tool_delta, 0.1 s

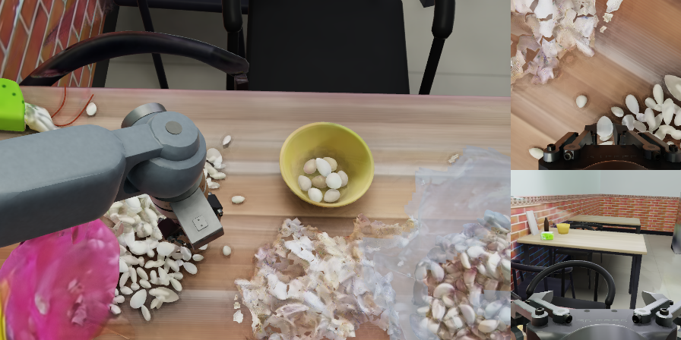R 412 636 265, -15 24 96, 99 -2 16, 103. L -86 931 365, 6 100 4, -87 7 -49, 20. Camera 945, 0 88 47, 100 0 0

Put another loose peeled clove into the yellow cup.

L500497476500500500493
